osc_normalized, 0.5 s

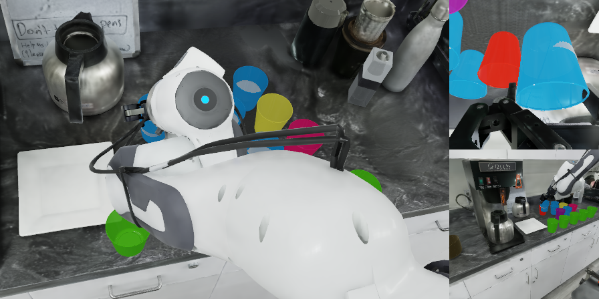R 699 51 151, 58 4 -81, -7 100 0, 73. Camera 178 164 854, 49 -26 -83, -24 -96 15

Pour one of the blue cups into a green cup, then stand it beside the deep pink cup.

[-0.382, 0.191, 0.071, -0.016, 0.432, -0.054, 0.24]
